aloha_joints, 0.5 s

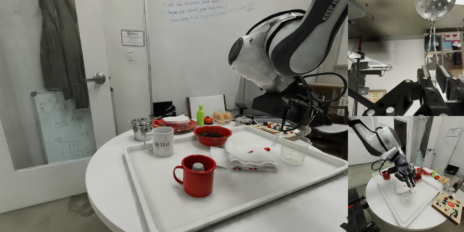R joints 37 16 -35 -136 -53 111 147, 410 -177 207, -25 -84 -48, 96 -29 0, 14. Camera 134 490 327, 85 -46 -26, -48 -88 -2
[0.649, 0.280, -0.604, -2.377, -0.917, 1.944, 2.564, 0.17]

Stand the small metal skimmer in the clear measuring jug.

[0.621, 0.493, -0.560, -2.301, -0.873, 2.051, 2.643, 0.00]
